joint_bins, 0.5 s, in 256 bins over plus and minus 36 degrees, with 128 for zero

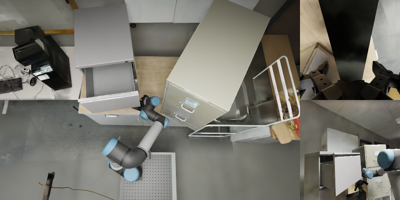R joints -211 -76 106 -116 -60 80, 583 -51 173, 20 47 -86, -92 38 -1, 85. Camera 120 -141 1720, 30 0 -95, 0 -100 0

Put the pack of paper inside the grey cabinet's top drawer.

128 134 132 119 129 129 255
